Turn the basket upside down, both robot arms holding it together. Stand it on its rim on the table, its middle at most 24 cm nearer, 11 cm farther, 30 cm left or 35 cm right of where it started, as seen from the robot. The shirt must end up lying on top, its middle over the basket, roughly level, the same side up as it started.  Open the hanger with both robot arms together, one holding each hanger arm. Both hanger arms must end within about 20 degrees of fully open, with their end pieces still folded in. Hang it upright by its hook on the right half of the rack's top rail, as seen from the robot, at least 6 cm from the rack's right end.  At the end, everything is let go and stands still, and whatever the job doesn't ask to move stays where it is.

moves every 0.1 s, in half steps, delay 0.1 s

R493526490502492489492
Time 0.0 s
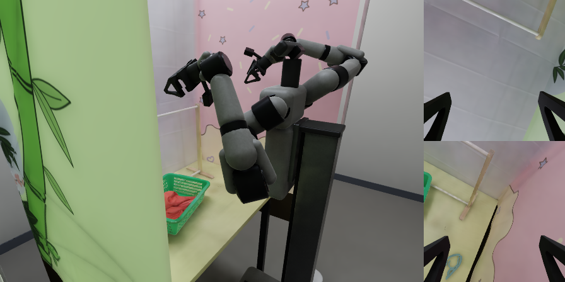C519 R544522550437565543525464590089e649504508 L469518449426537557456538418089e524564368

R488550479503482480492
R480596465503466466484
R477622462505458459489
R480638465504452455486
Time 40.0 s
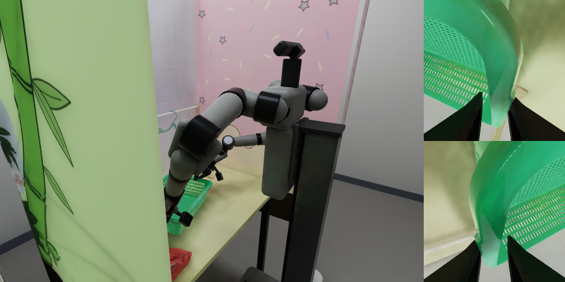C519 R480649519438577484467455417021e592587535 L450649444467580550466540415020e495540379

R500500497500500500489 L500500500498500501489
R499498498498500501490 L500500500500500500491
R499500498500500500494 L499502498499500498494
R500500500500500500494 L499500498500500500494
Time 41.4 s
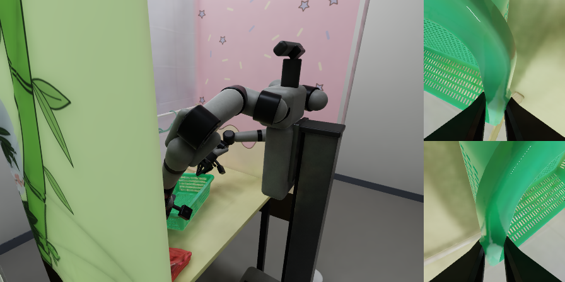C519 R483639518442575468456438435018e594583539 L452641443485584552477548415018e494534379

R514454505450522479500e508464531 L493442525520490453500
R513460508452524478500 L496450525521486450500
R515470511454526474500 L491454531522480449500
R515476511454526474500 L489458533523476446500
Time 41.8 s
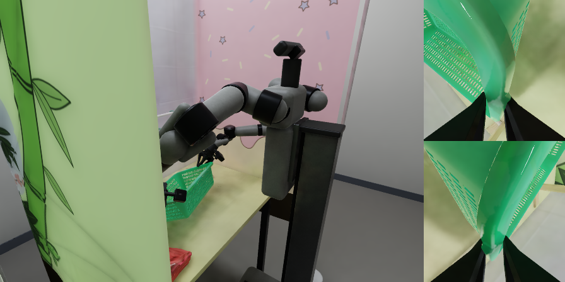C519 R485630519446569452437429469016e595578543 L452632445509579561505560420017e492535381

R511480509454526474500 L489468533523470444500
R508480514456526473500e503472518 L492474533524466441500
R506486515456526470504e497472517 L494482532521464440500e495552514
R506490515456524470500 L494486532517466441500e498546514
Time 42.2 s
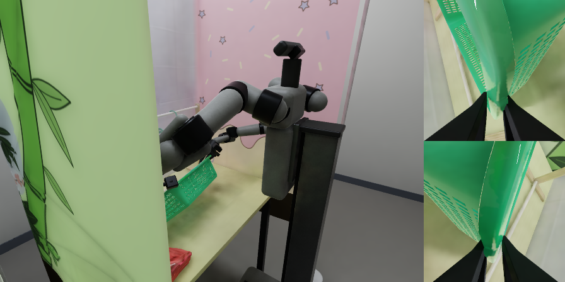C519 R487627520449561439421439506014e597576545 L449627449522564574548559435014e490543384

R505500516456522470500 L499498526507474445504
R506506515456520470500 L504506526503482446500
R502502516456520470504 L494496529499486451500
R499494516457520472500 L489490533498486452504
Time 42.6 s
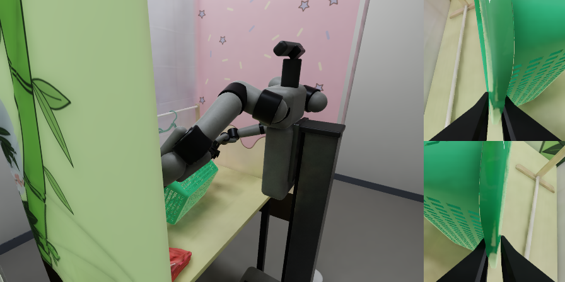C519 R488628523451551429413465534011e596574546 L450628453533552579576535446011e489549388

R497488520459520471500e491486509 L490488530493488453500
R497486520459520471500e491482511 L492486530493488453500
R500488520463516473504 L495490531493490453500
R504496519464514471500 L496494532491490454504
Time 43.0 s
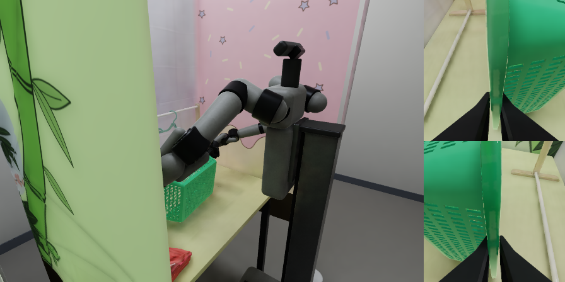C519 R488626527451539423415496552010e594573547 L448627457542545579587503452010e488551391

R505502521463514470500 L500502534490490455500
R504500522464514471500 L503504535490490455500e497518512
R505504521467514472500 L507510534490490455500e498524514
R508508524469514471500 L509514536490488455500
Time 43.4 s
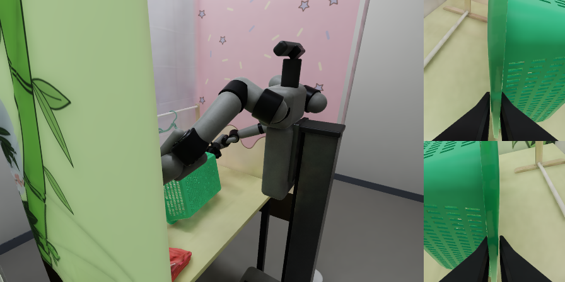C519 R491629531451531419424529557010e593573547 L448628462549538579587472459009e487553394

R510514525469516471500 L517524534488488457500
R510518525469518471500 L519526536488488457500
R514526522470520470500 L519530533487484458500
R516530518473520470500e491494501 L521532532485482459500
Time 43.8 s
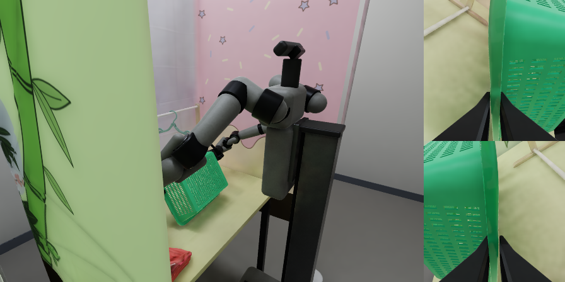C519 R494635535447525419441558556009e592573547 L451634467552531580577443472009e487557398

R517536517476522468500e494494502 L523540528483480460500
R519544516480522465500 L521546529481476464500
R521550515483524463500 L520552525478474466500
R521554509483524463500 L524554520475474466500
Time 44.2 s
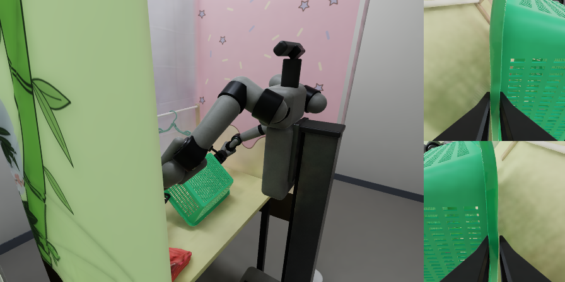C519 R498642538442526423463576554009e591573547 L455642470547529583565425490009e487560401

R522558504486524461500 L528560514472474468500e511528502
R524562495489524458500 L527566507470472472500e512530499
R524564492493520460500 L525568504469474478500
R520564490497518465500 L526564501470478482500
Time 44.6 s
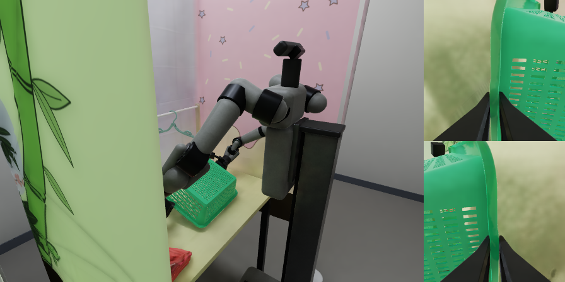C519 R503656539439540432499586551008e590575545 L460656471537540584546414520009e488565402

R515558489499516468500 L518556501473482487500
R512552486500512473504 L515550497476484490500
R506538488500508480500 L514540502480488492500
R505528489501506484500 L513532501484492495500
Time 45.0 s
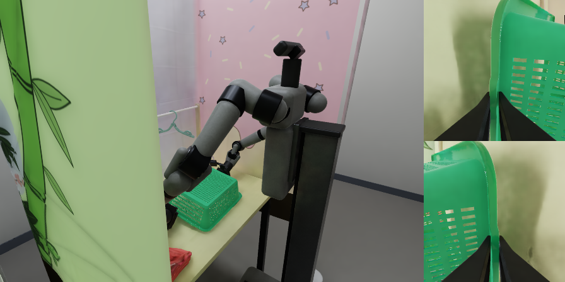C519 R506666538442552438521584551008e588577544 L462666469530552580538417540008e489568403

R503516493499504491500 L510516507492496496500
R500506497e491496501 L509506509
R498500497 L509502509
R498498497 L507500510
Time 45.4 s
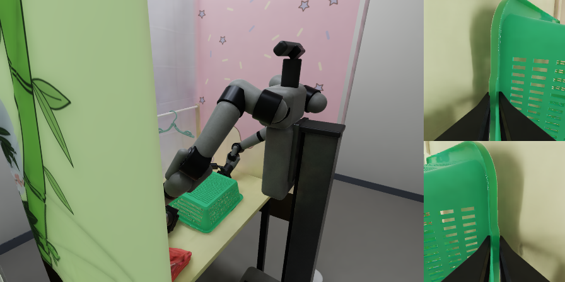C519 R507669537443555438526583550008e586578543 L462669469529555578536418544008e489569404

R497498500 L507500510500500497504
R497498500 L507500510
L506498508
R496496498 L503498508
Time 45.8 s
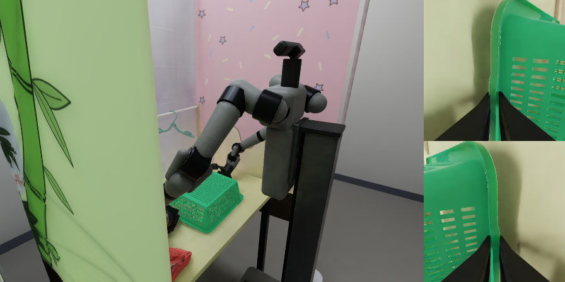C519 R508669537443555439527583550008e586577543 L462669469529555578536418545008e489569404

R496496498 L505498506
R496498498 L504500505
R495498496 L504500505
R496498495 L502500503
R496498495 L502498503
R496498495 L502498503
R496498495
R496498495
R496498495
R498498497
R498498497
R496498495
R496498495
R499496498500498500514 L500496500503502500514
R501494502500500500510 L499494498503502500510
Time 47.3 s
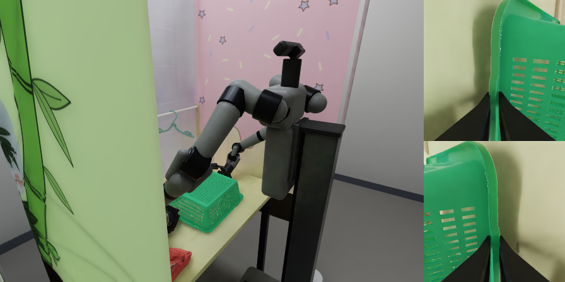C519 R508669538443555439526582550010e586577543 L463669469529555578535418545010e489569404

R505494506500500500507 L495494494503500500507
R509496509 L493492493
R516496518 L486490481
R522494531 L476490468500500500500
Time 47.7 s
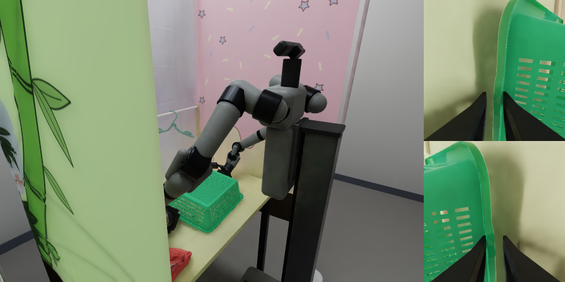C519 R508668538443554438525583550017e587575544 L463668469530553579535417543017e489566402

R519466540515498477500 L473454463481500514500
R515436548529498454500 L470418465461500528500
R501426549529498459500 L464414454467520536508
R498440548525500470500 L450440438478536538508
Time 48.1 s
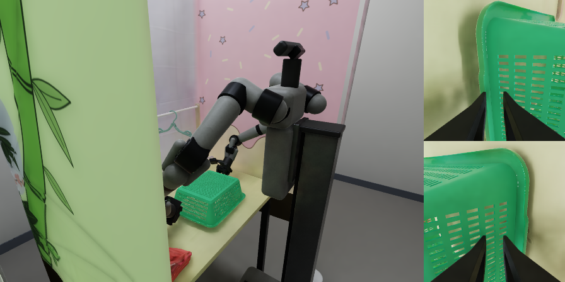C519 R506656542456570444538571559017e587570547 L463655469529566569547427550020e488558397

R515478531515500479500 L462476421486548532514e498460477
R522504521506500488500 L484494423490554524510e503476480
R525512517503502493500 L483496433495554524515
R521510519504502495500 L484494437498556524510
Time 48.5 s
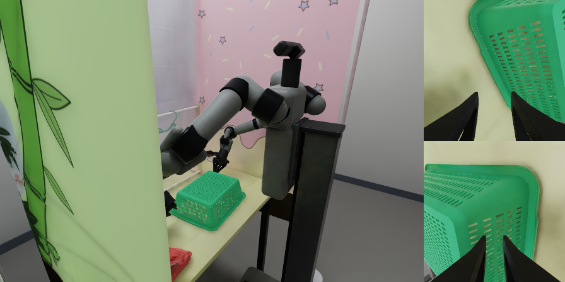C519 R506653544461575447542566562017e585567549 L461653457539576552574441531037e487549394

R519508519504502495500 L477488440499556526515
R521510519504502495500 L471486437497556527510
R516508515504502495500 L477486438498558524515
R511506512 L477488438498558524510
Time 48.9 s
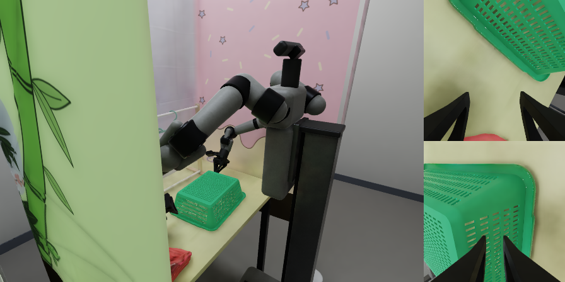C519 R507653545462576448543565563017e586566549 L460652449545582535588453496055e487546393

R506504505 L477488435496556525515
R504502502 L479488436496556525511e510480473
L480486435498558524515e512482472
L482490434496558522510
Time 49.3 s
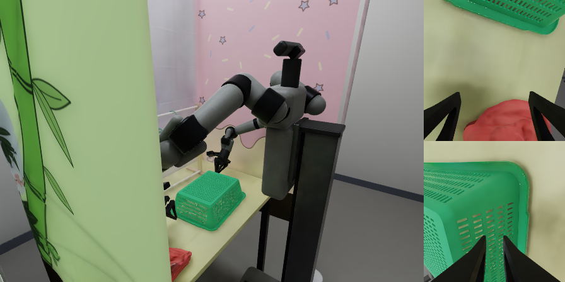C519 R508654546463577448544564563017e586566549 L457649441541589517586469459074e487542390

L488494425494556522513
L487492431495558521508
L482488434496558522508
L477486435496558525500
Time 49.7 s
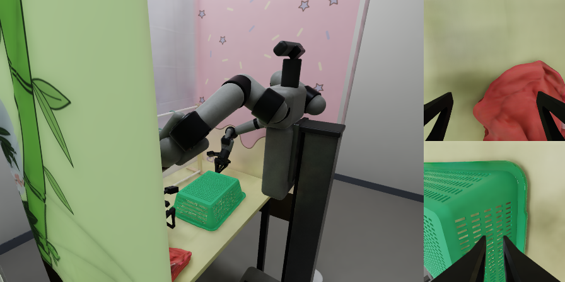C519 R508654546463577448544564563017e586566549 L457649431533594500565477428087e489538387

L479484436498558524500
L480484435498556524500
L480484435498556524500
L483484436496558522500
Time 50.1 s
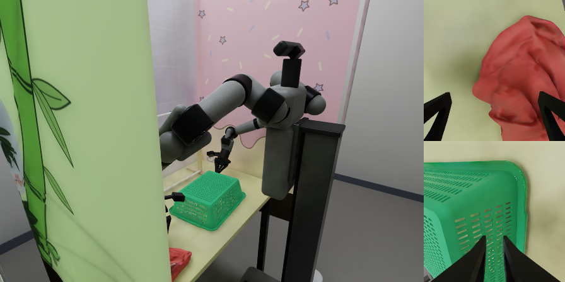C519 R508654546463577448544564563017e586566549 L456647423516598490533486407089e491534384

L483484436496558522500e518472474
L483484436496558522500e520470473
L487488428494556522500
L496492424491556519500
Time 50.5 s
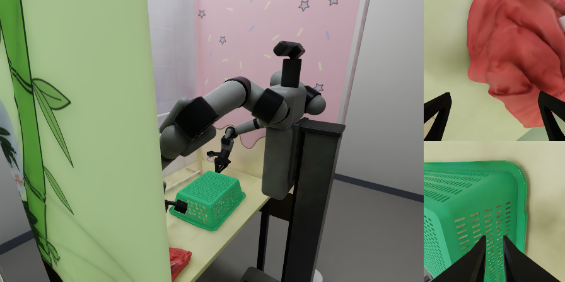C519 R509654546463577448544564563017e586566550 L452645415494599489495488401089e494528380

L494488430492558520500
L489484434494558519500
L491486437495544516500
L487488445493532515500
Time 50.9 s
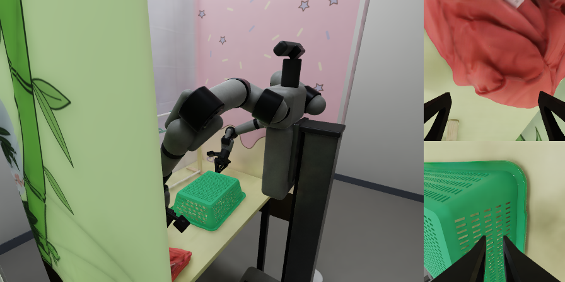C519 R509654546463577448544564563017e586566550 L452644407478597493460485410089e497524378

L491490464494516509500
L494494475497506502500
L494494477
L491492477
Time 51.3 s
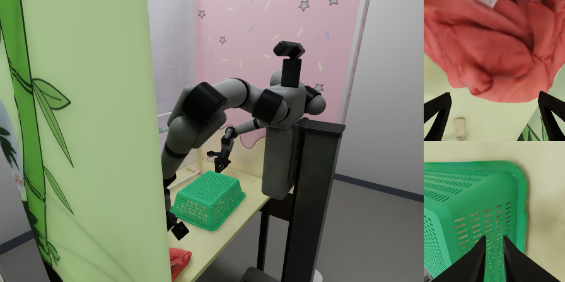C519 R509654546463577448544564563017e586566550 L452644405475597495453484413089e498522378

L490492475494500502500
L490492475494500502500
L493494483
L495496489
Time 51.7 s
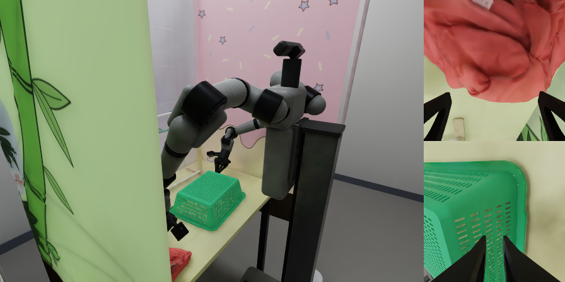C519 R509654546463577448544564563017e586566550 L452643404474597494453483413089e498521378

L497498492
L501500494
L502500496
hold
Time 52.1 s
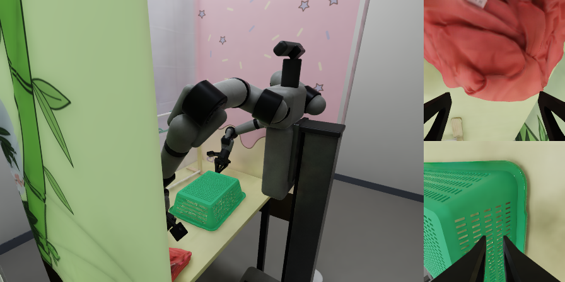C519 R509654546463577448544564563017e586566550 L451643403474596494453482413089e498522378

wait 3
L499512498
L499524498502504499500
L498544497503508498500
L500560507508510497500
L499556508506506498500
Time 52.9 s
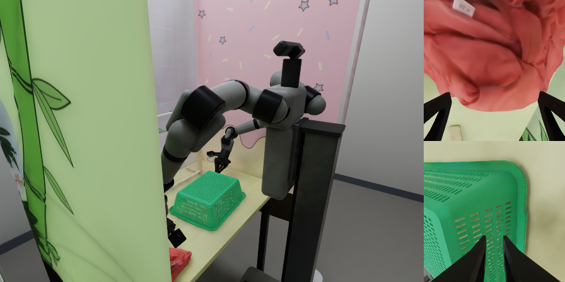C519 R509654546463577448544564563017e586566550 L451650400476597495449483416089e497526378

L495544511
L484522505
L477510492
L479504485
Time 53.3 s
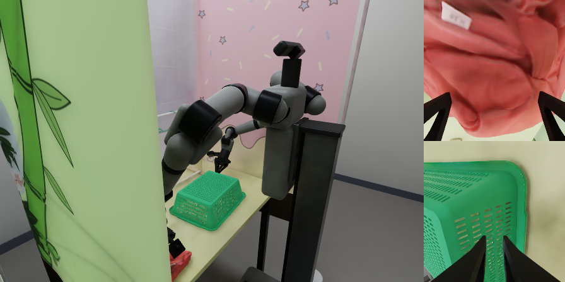C519 R509654546463577448544564563017e586566550 L450655399477597496448484416089e495532378

L482502486503500500500
L490510503519502491500
L493516507530502483500
L500520510524500485500
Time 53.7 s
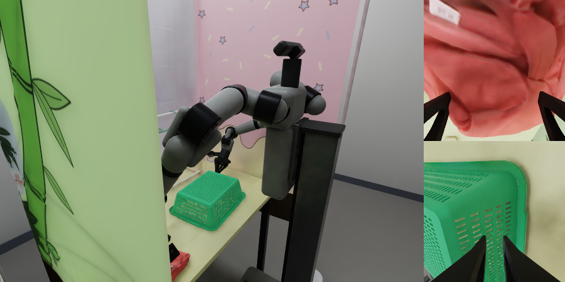C519 R509654546463577448544564563017e586566550 L446656397482598507447496415089e495534379

L506522515517500490500
L507516517511502495479
L502508513506500498479
L504506512502500499486
